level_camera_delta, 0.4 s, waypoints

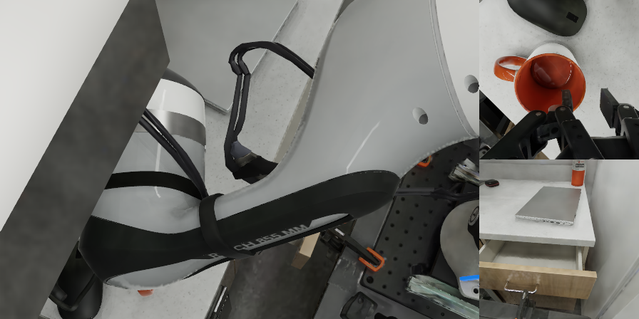R -162 748 172, 0 100 0, -51 0 86, 31. Camera 1058, 0 95 30, 100 0 0

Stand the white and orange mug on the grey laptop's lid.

R497541499500500500499
